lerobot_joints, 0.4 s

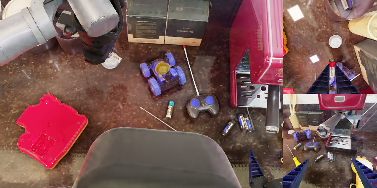R joints 66 -45 -12 -137 6 -17 -46, 238 -314 124, 92 27 -28, 28 -96 -1, 103. L joints -87 46 -63 -82 82 88 -34, 462 103 128, 14 1 -99, 92 -37 12, 13. Camera 61 -13 931, 34 2 -94, 7 -100 0
{"right_j1.pos": 65.6, "right_j2.pos": -45.4, "right_j3.pos": -12.4, "right_j4.pos": -137.1, "right_j5.pos": 5.7, "right_j6.pos": -16.6, "right_j7.pos": -45.7, "right_grip.pos": 100, "left_j1.pos": -86.9, "left_j2.pos": 46.1, "left_j3.pos": -62.9, "left_j4.pos": -81.8, "left_j5.pos": 82.0, "left_j6.pos": 88.4, "left_j7.pos": -34.4, "left_grip.pos": 13}

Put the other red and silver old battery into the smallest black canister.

{"right_j1.pos": 65.6, "right_j2.pos": -45.4, "right_j3.pos": -12.4, "right_j4.pos": -137.1, "right_j5.pos": 5.7, "right_j6.pos": -16.6, "right_j7.pos": -45.7, "right_grip.pos": 100, "left_j1.pos": -87.3, "left_j2.pos": 49.2, "left_j3.pos": -61.8, "left_j4.pos": -76.8, "left_j5.pos": 81.5, "left_j6.pos": 88.0, "left_j7.pos": -34.7, "left_grip.pos": 0}
